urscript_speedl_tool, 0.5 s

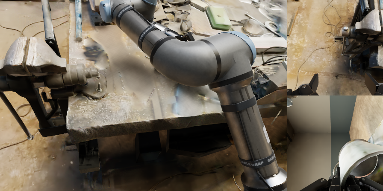R 307 534 613, 88 3 -47, -3 100 1, 5. L -438 330 178, -11 89 45, 95 -3 30, 87. Camera 699, 12 81 58, 99 -14 0

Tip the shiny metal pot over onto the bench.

speedl(in_tool([-0.039, -0.051, 0.043, -0.56, -0.01, 0.00]), a=5) # right
rq_move(255) # right
speedl(in_tool([0.000, 0.000, 0.000, 0.00, 0.00, 0.00]), a=5) # left
rq_move(1) # left
